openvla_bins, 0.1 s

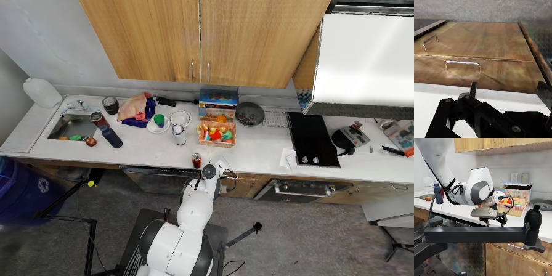R 61 257 1161, 15 29 95, -99 1 15, 88. Camera 1340, 1 -53 -85

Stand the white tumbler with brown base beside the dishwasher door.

114 120 118 128 131 127 255
